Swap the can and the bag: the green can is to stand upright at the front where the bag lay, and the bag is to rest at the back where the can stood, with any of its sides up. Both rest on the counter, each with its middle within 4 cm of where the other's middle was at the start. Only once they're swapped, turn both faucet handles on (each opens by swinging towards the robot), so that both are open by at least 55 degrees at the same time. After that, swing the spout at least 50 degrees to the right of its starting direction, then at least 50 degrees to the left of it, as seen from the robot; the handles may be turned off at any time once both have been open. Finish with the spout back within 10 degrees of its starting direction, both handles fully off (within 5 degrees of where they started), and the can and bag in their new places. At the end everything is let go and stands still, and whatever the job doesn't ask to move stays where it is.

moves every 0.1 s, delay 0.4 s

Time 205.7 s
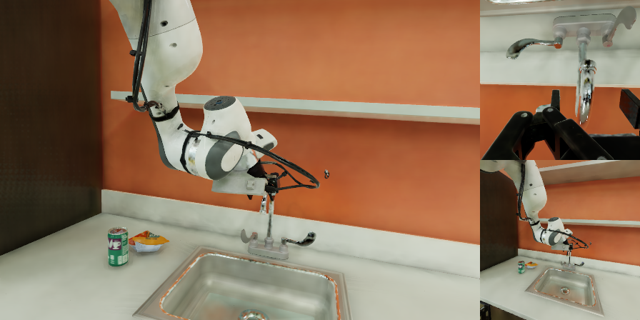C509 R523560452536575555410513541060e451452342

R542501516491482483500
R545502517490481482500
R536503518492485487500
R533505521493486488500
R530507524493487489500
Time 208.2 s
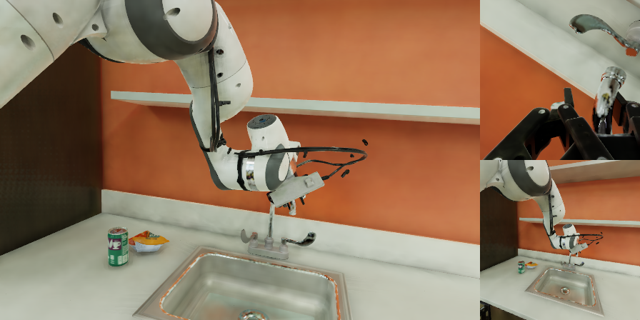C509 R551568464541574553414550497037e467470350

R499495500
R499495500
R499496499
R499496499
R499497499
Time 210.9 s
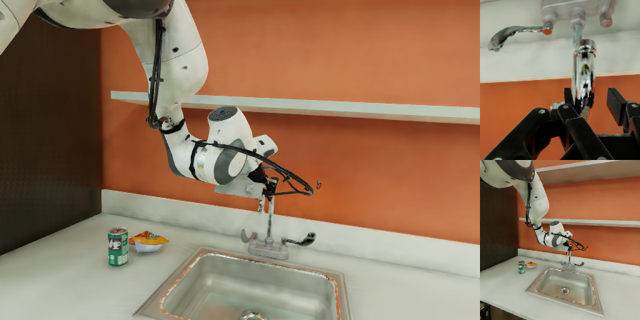C509 R524563464537573557413505549037e452459350

R485512523505510512500
R486513524505510512500
R487514523504508510500
R489514522503507508500
R490514520503506507500
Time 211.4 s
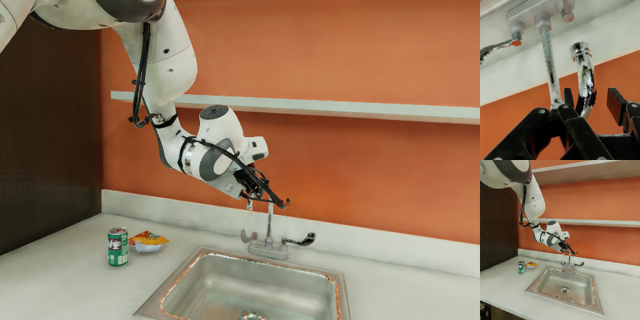C509 R518562470535573559424484564037e449460353

R491514519503506507500
R492513519503506507500
R492513518502506507500
R492513516501504506500
R493512514501502504500
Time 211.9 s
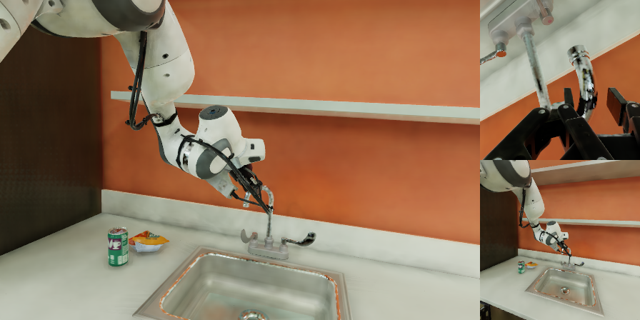C509 R516562475533573560433474569037e448461355

R493512511
R494512509
R494511508
R494511508
R494510507
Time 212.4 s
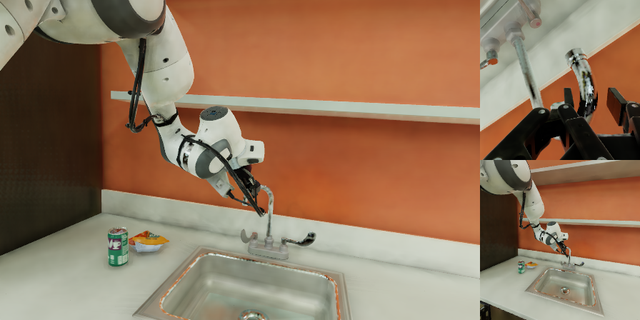C509 R515563478533573560438468572037e448463357

R495508505
R497505502
hold
hold
R500499498
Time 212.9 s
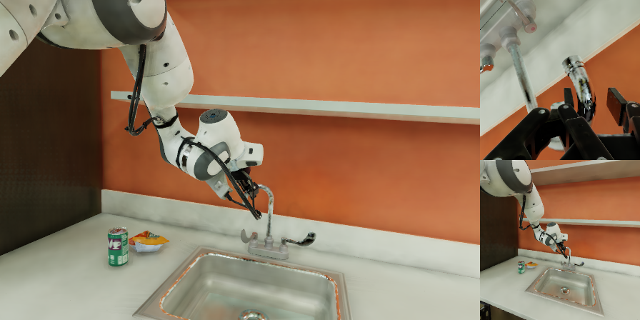C509 R514565480532573560440466572037e448465358

R500499498
R500499498
R500499498
R500499498
R500499498
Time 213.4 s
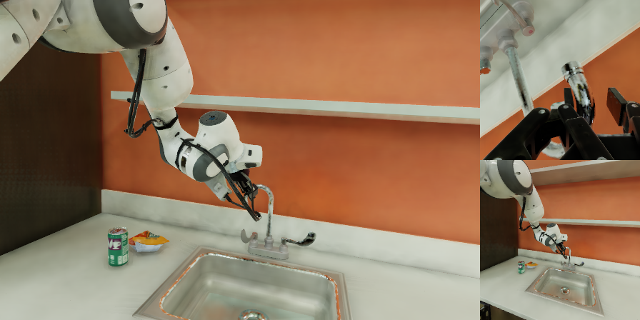C509 R514566480532573561439467572037e448466359

R500499498
R500499498
R500499498
R500499498
R500499498
R500499498
R500499498
R500499498
R500499498
R507502496500503502500
R514505495501505504500
R517505489501503502500
R518504486500500500500
R515502480497494495500
R511499474495489490500
R511497470493486486500
R514495465493485484500
R517495464492485482500
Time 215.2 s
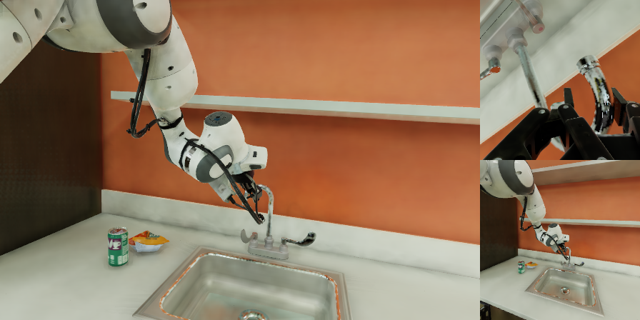C509 R518567478531574560441466573037e450465358

R520494465492484482500
R523495469491484482500
R525495472491484482500
R526496477491484482500
R526497481491483482500
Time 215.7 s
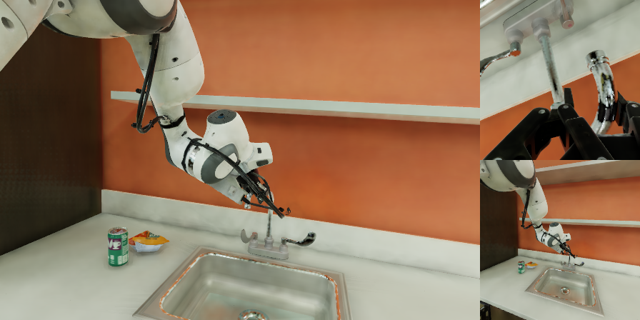C509 R520566469532574559425483563037e453462352

R525497484492484482500
R525498486492485483500
R510498479495494492509
R496498472498502501509
R481498465500509508519
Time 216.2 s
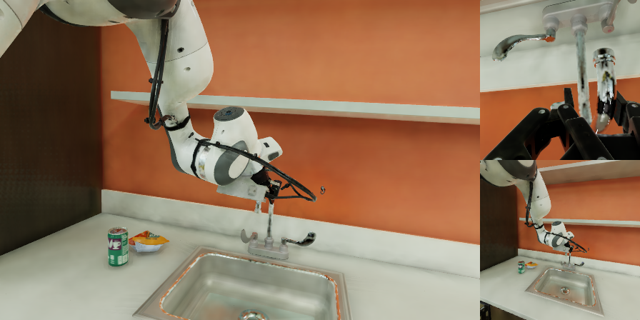C509 R527564461535575556412506547037e455459348

R471498460502513512512
R473497467502512512510
R468507478502514513500
R465518488502516515500
R464529500503517516500
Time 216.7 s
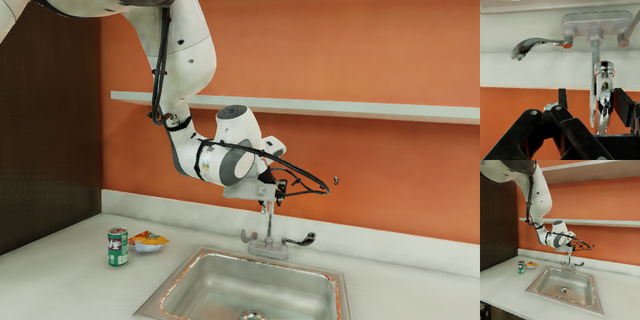C509 R529564454537576554411512543052e455456345

R466536509503518517500
R477530510502515513500
R484534514502516513500
R488537518502517513500
R493532519503514511500
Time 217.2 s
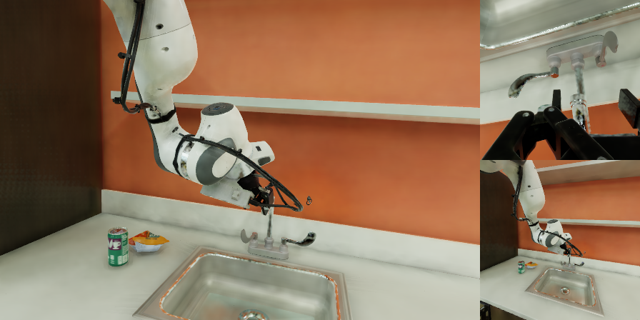C509 R517568447531581549418497557058e449452343

R500536525502510507500
R506541529502506504500
R508534526502505502500
R511536529502504501500
R512537532503503500500
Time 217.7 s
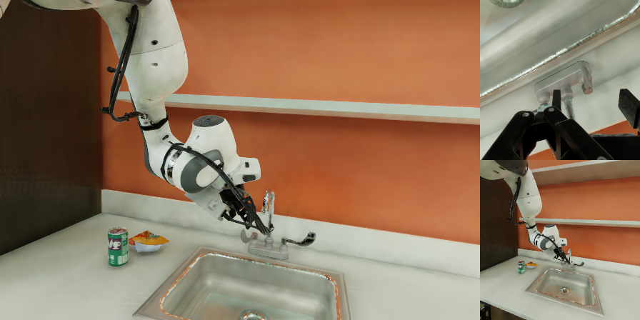C509 R508579449526585546430484569058e448455348

R502530539504505502500
R491524544505508503500
R480515549506511506500
R475508549507512507500
R480505542506511506500
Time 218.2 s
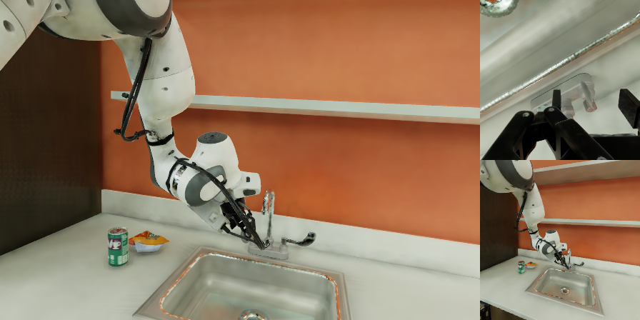C509 R509590454524586544432482571058e450463355

R488504538505511506500
R496505534504511506500
R500506532504510505500
R501506530504509504500
R502507527503508503500
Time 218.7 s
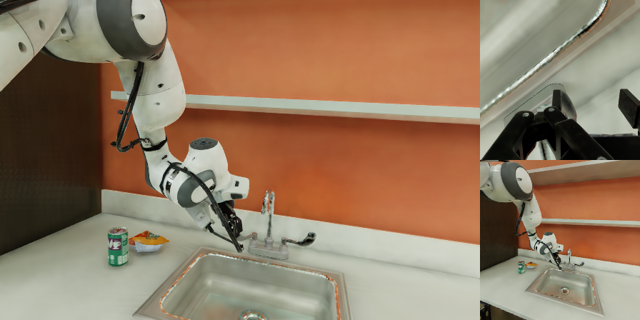C509 R500593467522586547441473576058e446469362

R503508522502506502500
R504508520502506502500
R504508519502506502500
R505508519502506502500
R505508520502506502500
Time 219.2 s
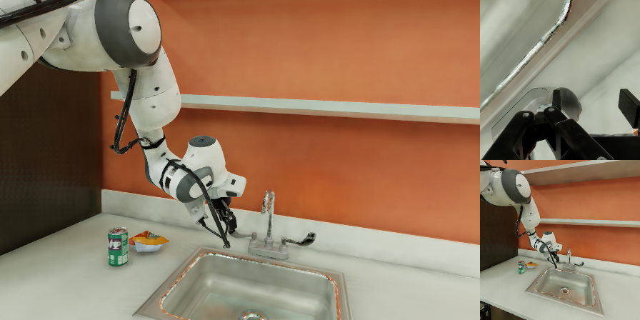C509 R497592474520586548449468580058e444472365

R505508519502506502500
R505508516502505501500
R505508513502504500500
R505508511502503500500
R505508510501503499500
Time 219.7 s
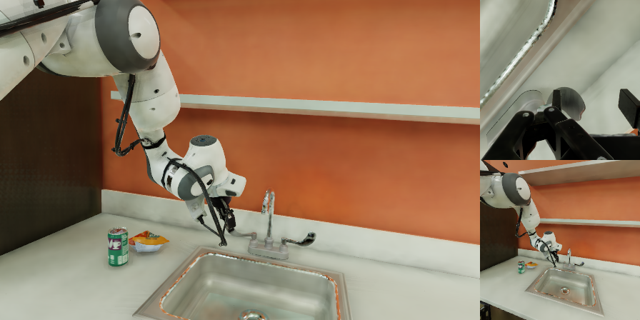C509 R497592478520586548454465582058e443474367

R505508510501503499500
R504508508
R503506506
R502503504
R502500502
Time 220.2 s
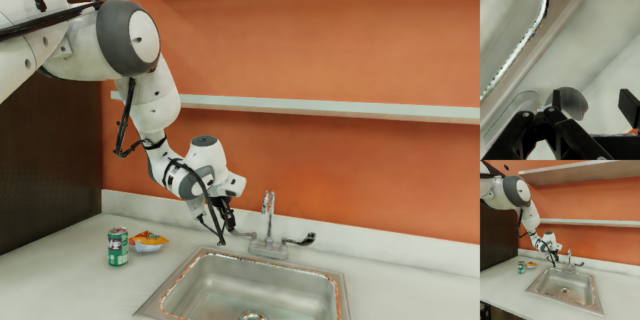C509 R497593480520586548456464582058e442475368

R501498500
R501497499
R501497498
R500498498
R500498498
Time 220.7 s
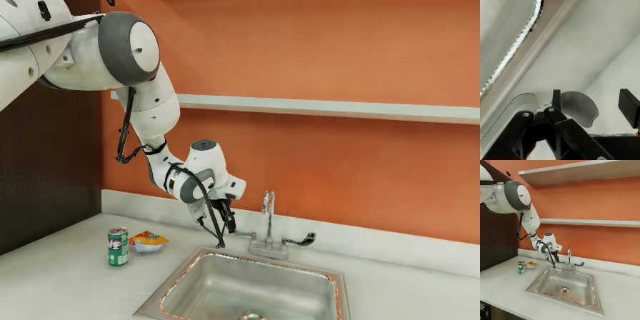C509 R498595482521585548457464583058e442479370

R499498498
R499498498
R499498498
R499498498
R499499498
R499499498
R499499497
R499499497
R498499497
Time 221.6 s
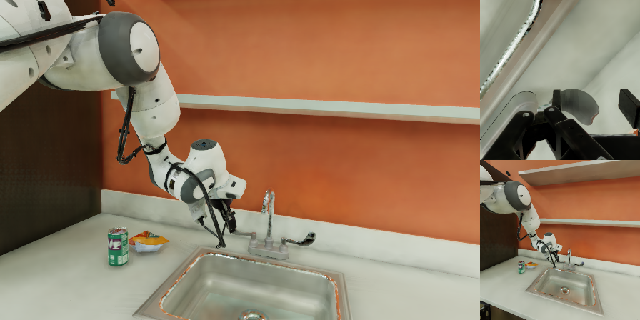C509 R499595482522585548457464583058e442479370

R498500497
R498500498
R499501499
hold
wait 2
R496492489
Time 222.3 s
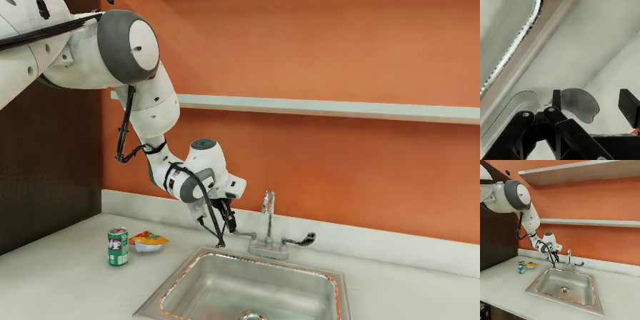C509 R499594482522585548457464583058e442478369

R493484478
R490464469500500501505
R486447465500499501505
R480439458500499501518
R473438451500499501514
R473451452499499500518
R476463456498499500509
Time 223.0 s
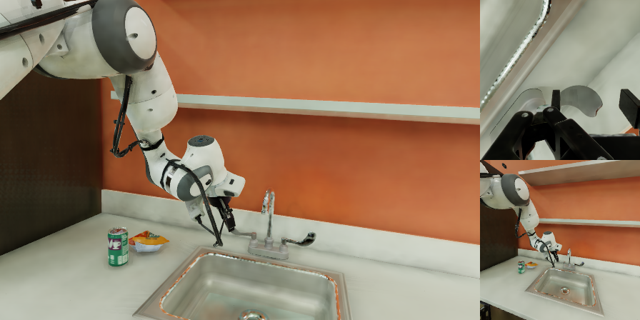C509 R497590477522585548458464583062e440472366

R485478469499499500507
R493490481
R499497491
R502500497
R503500501
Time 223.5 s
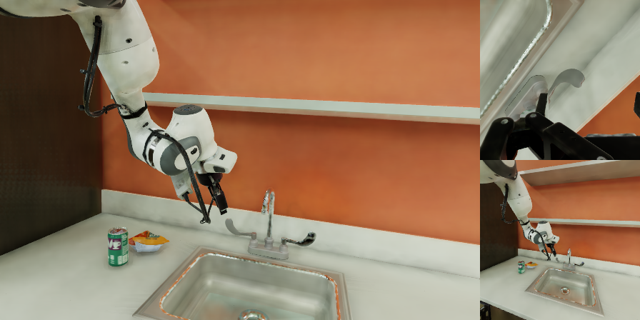C509 R489571465521585549457463582084e435455353

R504498502
R504498503
R504498503
R503499502
R503499502
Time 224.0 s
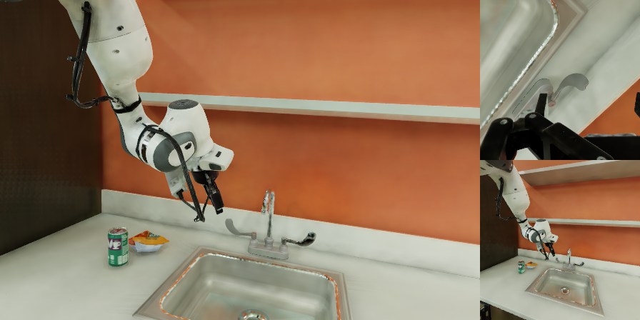C509 R487570461521585548457463583084e434452349

R502499502
R502500502
R501500502
R501500502
hold
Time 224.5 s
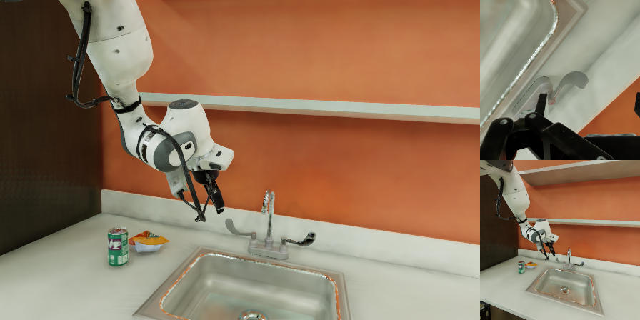C509 R488570461521585549457463583084e434452349

hold
R500502500
R500502500
R500502500
R500502500
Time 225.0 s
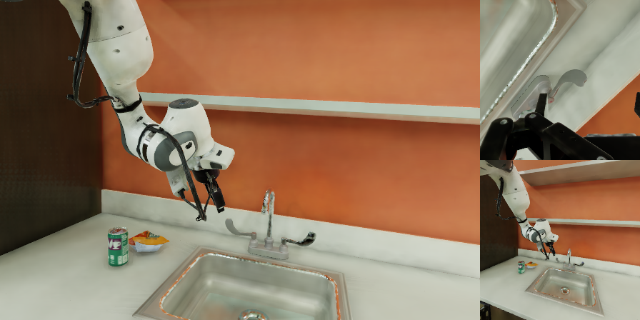C509 R488569461521585549457463582084e434452349

R500502500
R500502501
R499502501
hold
hold
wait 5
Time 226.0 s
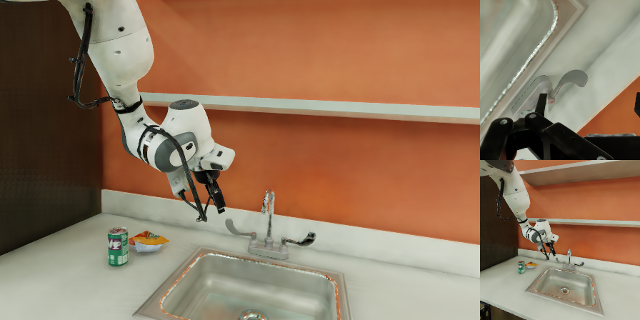C509 R489570461521585549457463582084e434452349

hold
hold
hold
hold
hold
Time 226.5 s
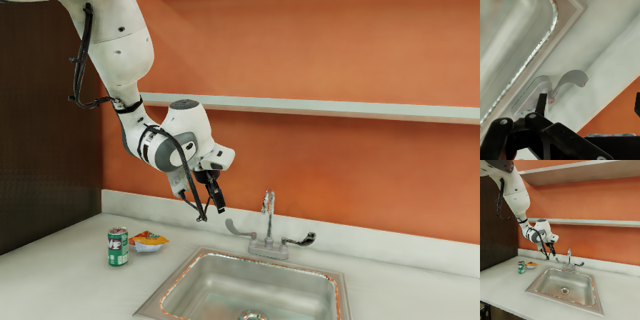C509 R489570461521585549457463582084e434452349

hold
hold
hold
hold
hold
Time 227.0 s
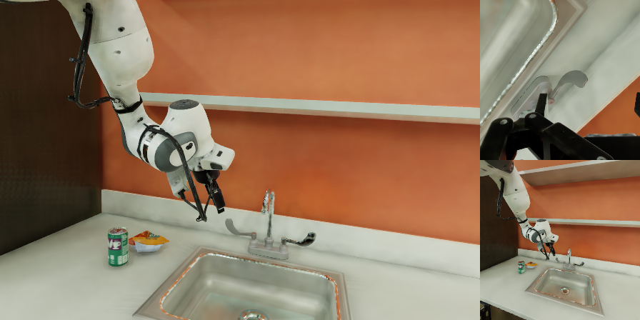C509 R488570461521585549457463582084e434452350

done
